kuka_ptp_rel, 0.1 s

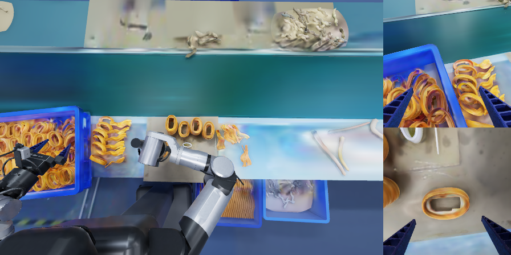R joints -50 -46 57 -113 -57 88 82, 291 -116 61, 0 0 -100, -98 20 0, 103. L joints 25 35 26 -143 56 58 97, 343 311 219, 79 -23 -56, -27 -96 1, 103. Camera 261 -281 970, 15 -1 -99, -6 -100 0

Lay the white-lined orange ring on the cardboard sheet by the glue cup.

R: PTP_REL {A1 -0.84, A2 -0.52, A3 -0.96, A4 -1.23, A5 -1.49, A6 1.34, A7 0.68}
